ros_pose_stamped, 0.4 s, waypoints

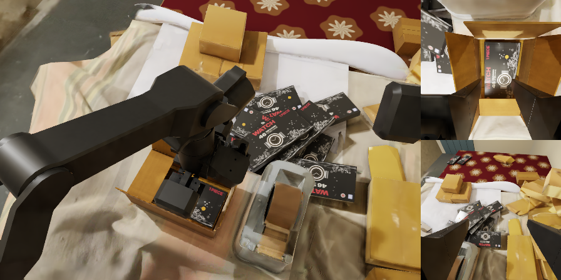R 356 -233 317, 76 2 -65, 2 -100 -1, 86. L 287 72 110, 0 0 -100, -97 23 0, 43. Camera 82 10 642, 47 8 -88, 18 -98 0
right_pose: {position: {x: 0.3561, y: -0.2329, z: 0.3172}, orientation: {x: -0.910, y: -0.009, z: -0.415, w: 0.009}}
right_gripper: {position: 0.0860}
left_pose: {position: {x: 0.2875, y: 0.0717, z: 0.1101}, orientation: {x: -0.620, y: 0.784, z: 0.002, w: 0.001}}
left_gripper: {position: 0.0434}

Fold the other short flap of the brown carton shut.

right_pose: {position: {x: 0.3561, y: -0.2329, z: 0.3173}, orientation: {x: -0.910, y: -0.009, z: -0.415, w: 0.008}}
left_pose: {position: {x: 0.2492, y: -0.0172, z: 0.1399}, orientation: {x: -0.621, y: 0.784, z: 0.000, w: -0.006}}
left_gripper: {position: 0.0445}
